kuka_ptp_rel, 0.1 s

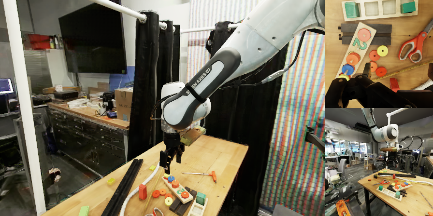R joints 0 9 6 -131 -1 138 -5, 518 60 208, -4 0 -100, -21 98 1, 81. Camera 136 468 606, 71 -65 -25, -68 -74 -1

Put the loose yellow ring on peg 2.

PTP_REL {A1 -0.04, A2 0.48, A3 -0.05, A4 0.28, A5 -0.25, A6 0.31, A7 -0.16}
